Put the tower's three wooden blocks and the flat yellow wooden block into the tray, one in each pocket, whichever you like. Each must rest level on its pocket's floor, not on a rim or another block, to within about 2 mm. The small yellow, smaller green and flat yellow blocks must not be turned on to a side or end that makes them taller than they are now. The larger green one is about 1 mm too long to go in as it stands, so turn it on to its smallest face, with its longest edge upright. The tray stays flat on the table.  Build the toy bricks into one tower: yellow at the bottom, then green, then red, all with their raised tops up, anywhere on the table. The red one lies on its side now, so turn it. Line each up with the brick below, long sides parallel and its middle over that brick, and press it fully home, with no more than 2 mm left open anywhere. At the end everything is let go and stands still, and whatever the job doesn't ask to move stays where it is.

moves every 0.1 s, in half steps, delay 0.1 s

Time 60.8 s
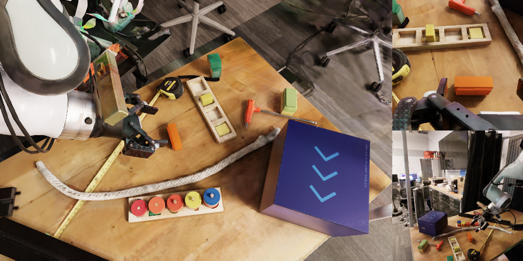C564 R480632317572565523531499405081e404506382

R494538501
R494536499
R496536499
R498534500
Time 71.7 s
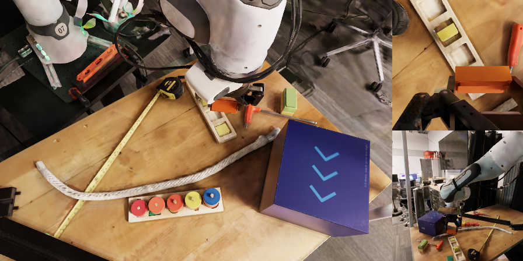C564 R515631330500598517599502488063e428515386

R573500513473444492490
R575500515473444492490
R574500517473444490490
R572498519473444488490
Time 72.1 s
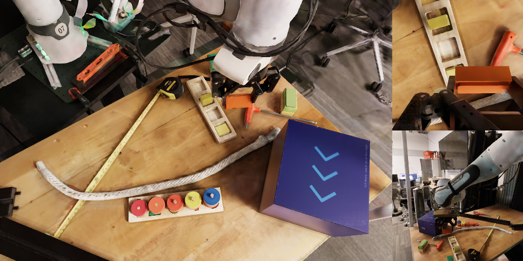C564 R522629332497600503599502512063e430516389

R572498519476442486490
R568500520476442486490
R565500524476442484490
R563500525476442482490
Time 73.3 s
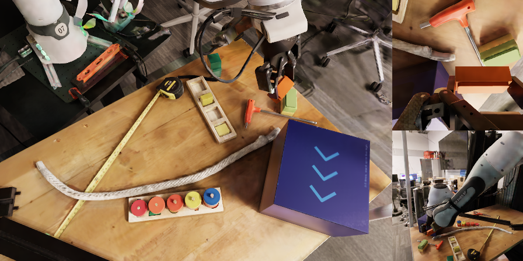C564 R550626339532591475561500579063e432516393

R555510524486444474490
R555516522486444472490
R550526519490446470490
R542532516492450471490
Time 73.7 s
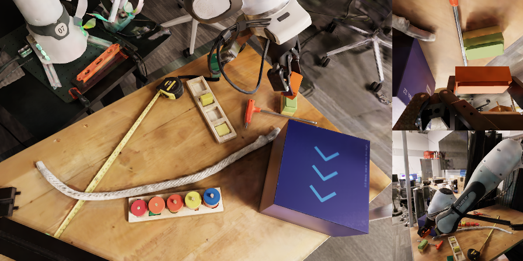C564 R558627343549585479538501592063e433518388

R531526509494462475490
R522524503495474481490
R517520507496480485490
R515514510498484488490
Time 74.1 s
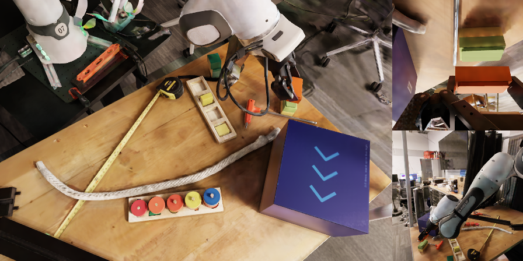C564 R560632343559580487522500598063e433523377

R515504510498488490490
R512504504498492490490
R512504504495494491490
R512504504497494492490
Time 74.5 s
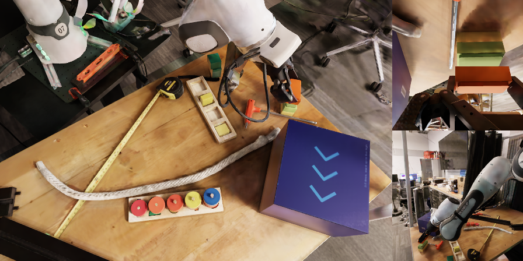C564 R561635344561579489519499598063e433526374

R512506504497494493490
R512506504495494493490
R512502502495494493490
R512500500495494493490
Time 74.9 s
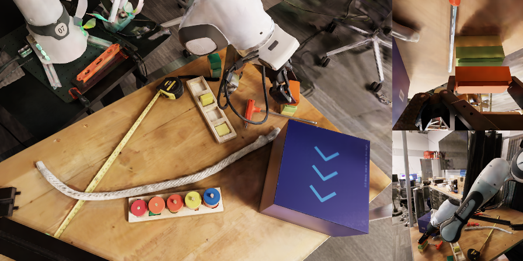C564 R561637344561579490518499598063e434526373

R512498500495494493490
R512494500495494493490
R512494500495496493490
R512492498495496493490
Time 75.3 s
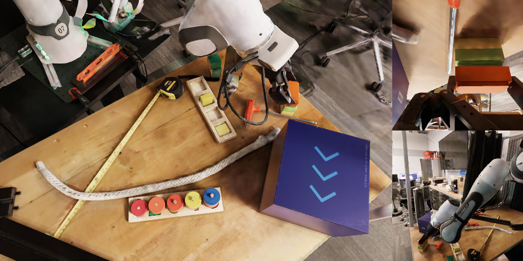C564 R561638344561579490518499598063e434527373

R512492498495496493490
R510496499497496493490
R508498501
R506500501
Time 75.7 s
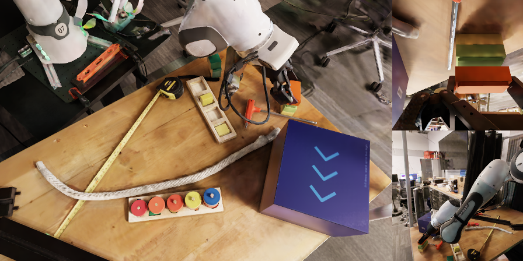C564 R562637344563577489517500599063e434527373

R504498501
R502498500
hold
hold
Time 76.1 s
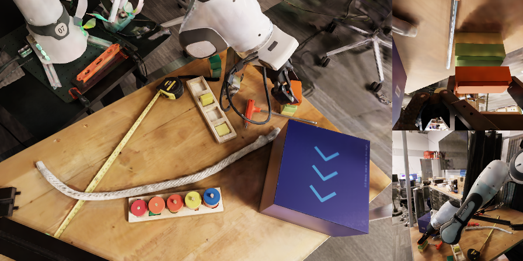C564 R562637344564576490516500599063e435528372

hold
hold
hold
hold
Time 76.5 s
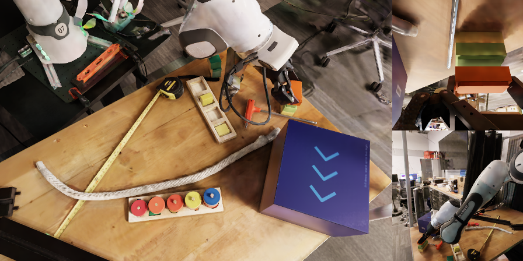C564 R562637344564576490516500599063e434528372

hold
R500504500
R500506500502502502490
R498510500
R500510500
R500510500
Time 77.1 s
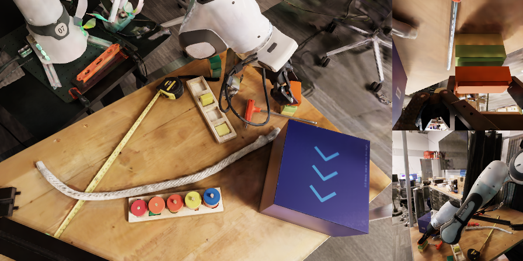C564 R562638344564576490516499599063e434528372

R500510500
R500510500
R502508498
R502506498
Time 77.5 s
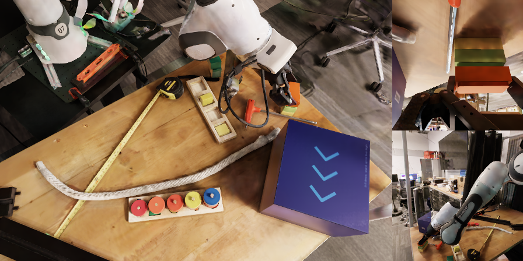C564 R562639345563577490516499599063e435529371

R502504498
R502504498
R502506498
R502506498
R502506498
R500506498
R500506500
R500504500
hold
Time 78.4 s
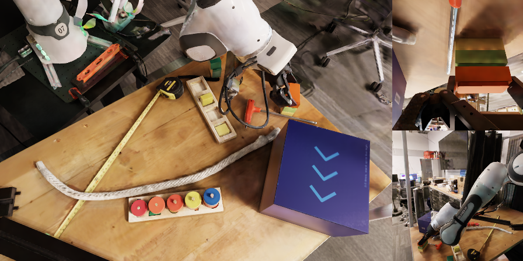C564 R562640344564577490516499599063e435529371

R498504500
R498504502
R496504501
R496504501
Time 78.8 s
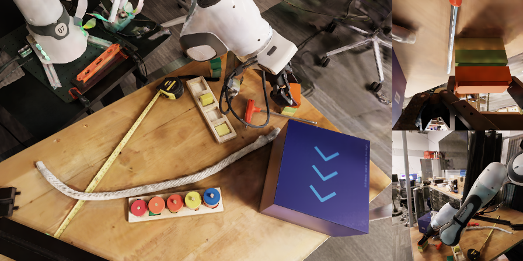C564 R563640344564576490517500599063e436529372

R496508501
R496512501
R494516501
R493522503
R492528503
R492534503
R489540504
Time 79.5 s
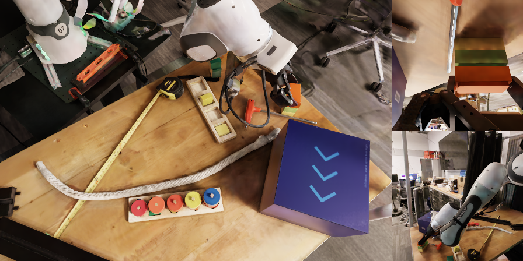C564 R563640344564576489516500599063e436529372

R487544504
R489540504
R487546506
R485552508
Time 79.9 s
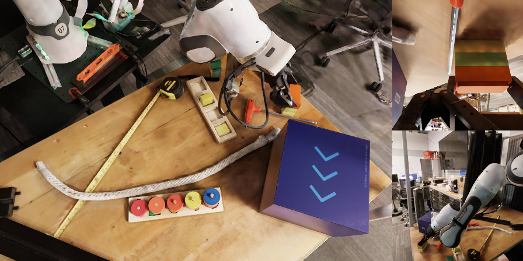C564 R563641344565575489517500599063e437530372

R485554508
R483554508503500505490
R483554508505500507490
R483554508505500507490
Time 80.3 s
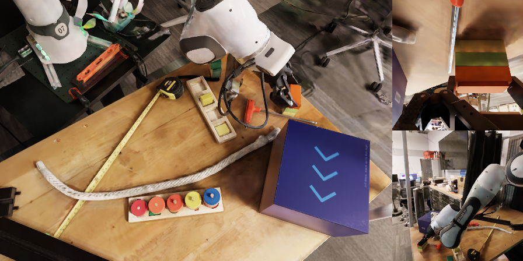C564 R563640344566575488517501599063e437531372

R480554509505500507490
R480554509505500507490
R480554509505500507490
R480554509505500507490
R480554509505500507490
R487534506505500507490
R492516503505500509490
R493508503505500509490
R496502501505500509490
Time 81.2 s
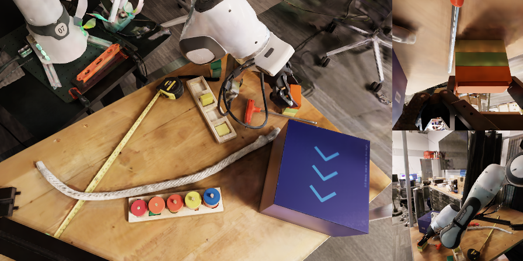C564 R563640344566574488517500599063e437531372

R496500501505500507490
R493500503505500507490
R493500503505500507518
R493500503505500507518
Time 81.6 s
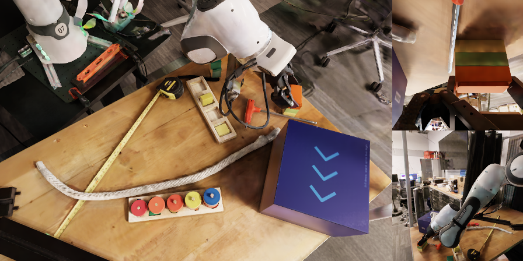C564 R564640344565575488517500599063e437531372

R493498503505500505518
R493494503504500503512
R490470502
R484450502
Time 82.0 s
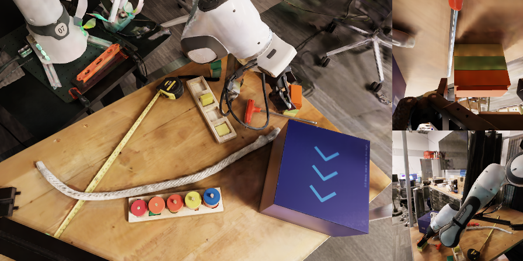C564 R563642344564576489517499599081e437531372

R469430506501494508500
R454416511502490516500
R434416521498484524500
R419420528498482528500
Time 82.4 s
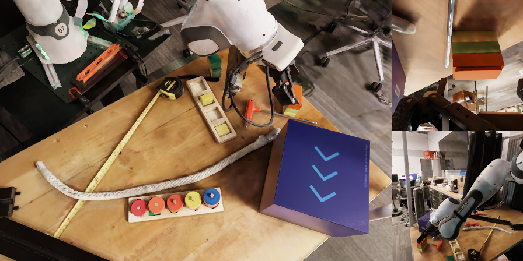C564 R563635344562578493516496599081e433527370

R405436539496480530482
R399452544496480530482
R396468547494480529485
R394476549494482529494
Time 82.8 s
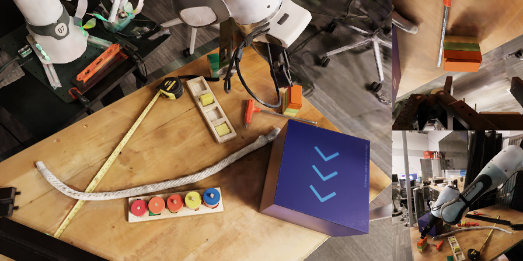C564 R553624350550586500506496600066e421518373

R393484551494482529500
R394488549494482529500
R394490547492482529500
R397492543490482529500
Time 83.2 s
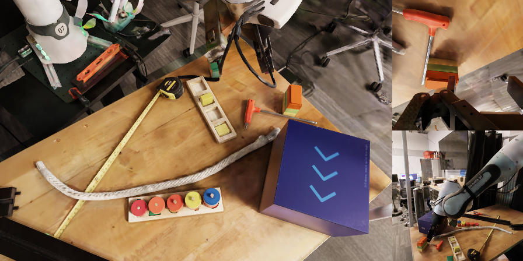C564 R542623357539592505498496600063e415512378

R397494541488482529500
R397494539488482529500
R399496538488484529500
R400500536486484526500
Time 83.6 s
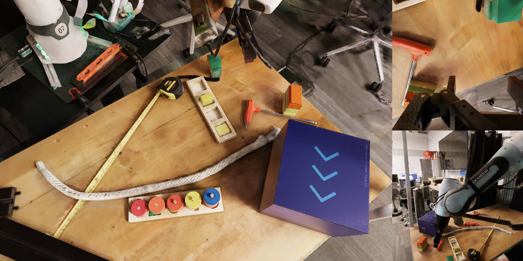C564 R528623367522597507487496599063e411507386

R406508533486484526500
R413514528486484524500
R433512514487488516500
R451518505488490512500
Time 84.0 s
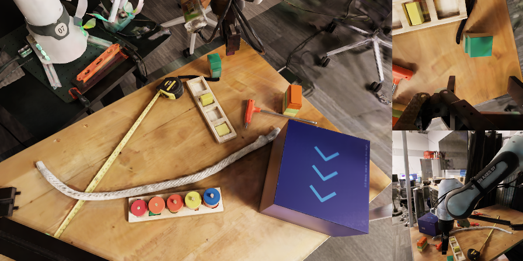C564 R517625374508599506479496598063e409504393

R462524498486490512500
R471522494486492510500
R481524491489494508500
R491526491489498504500
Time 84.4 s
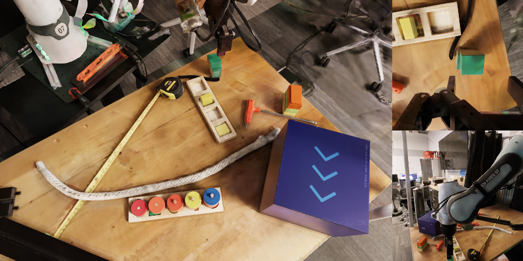C564 R512628376502600504474497597063e409504395

R498526490492500503500
R499526490494500501500
R501524490494502499500
R504520488492502499500
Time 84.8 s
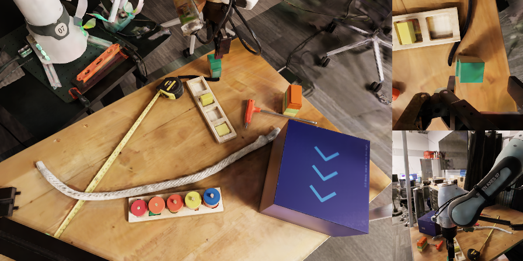C564 R510632376499600503472497596063e410505392

R508518489492502497500
R510516489492502497500
R512514490493502495500
R512512490493502495500
